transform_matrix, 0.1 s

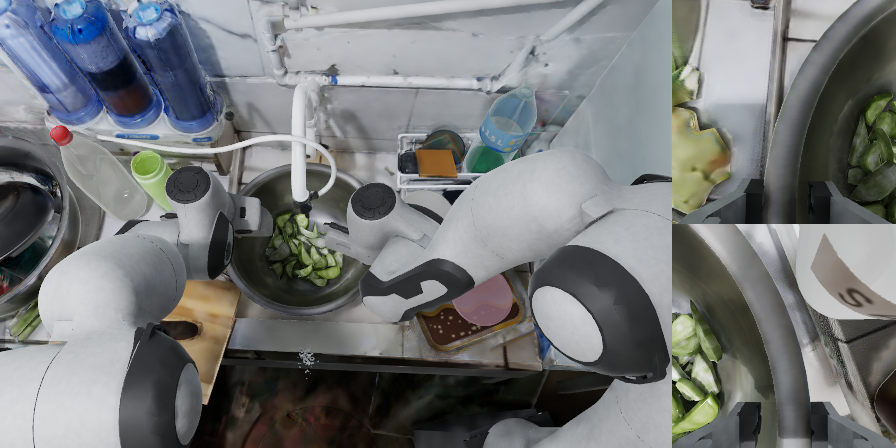R 424 -155 44, -6 -6 -100, -67 -74 9, 29. L 580 115 47, 9 -3 -100, -30 -95 0, 25. Camera 156 14 1009, 36 -12 -93, -31 -95 0
right matrix: 0.742 -0.667 -0.062 0.424 -0.670 -0.740 -0.062 -0.155 -0.005 0.088 -0.996 0.044; gripper: 0.029
left matrix: 0.948 -0.304 0.091 0.580 -0.303 -0.953 -0.034 0.115 0.097 0.005 -0.995 0.047; gripper: 0.025

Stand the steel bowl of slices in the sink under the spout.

right matrix: 0.743 -0.666 -0.060 0.426 -0.669 -0.740 -0.069 -0.155 0.002 0.092 -0.996 0.037; gripper: 0.024
left matrix: 0.948 -0.305 0.096 0.584 -0.303 -0.952 -0.031 0.116 0.101 0.001 -0.995 0.042; gripper: 0.020
